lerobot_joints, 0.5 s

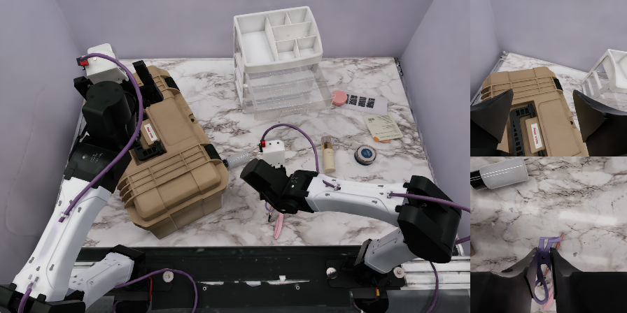R joints 60 86 51 -24 34 40, 232 -56 75, 68 8 -73, 15 -99 3, 17. L joints -19 59 68 -15 -28 -13, 343 264 384, 98 16 -8, 17 -97 18, 87. Camera -165 41 952, 49 -1 -87, -2 -100 0
{"right_j1.pos": 59.9, "right_j2.pos": 86.0, "right_j3.pos": 51.4, "right_j4.pos": -24.4, "right_j5.pos": 34.0, "right_j6.pos": 40.2, "right_grip.pos": 20, "left_j1.pos": -19.0, "left_j2.pos": 58.8, "left_j3.pos": 68.5, "left_j4.pos": -14.8, "left_j5.pos": -27.8, "left_j6.pos": -13.5, "left_grip.pos": 100}

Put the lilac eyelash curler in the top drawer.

{"right_j1.pos": 59.9, "right_j2.pos": 86.2, "right_j3.pos": 51.8, "right_j4.pos": -23.3, "right_j5.pos": 34.5, "right_j6.pos": 40.1, "right_grip.pos": 0, "left_j1.pos": -19.0, "left_j2.pos": 58.8, "left_j3.pos": 68.5, "left_j4.pos": -14.8, "left_j5.pos": -27.8, "left_j6.pos": -13.5, "left_grip.pos": 100}
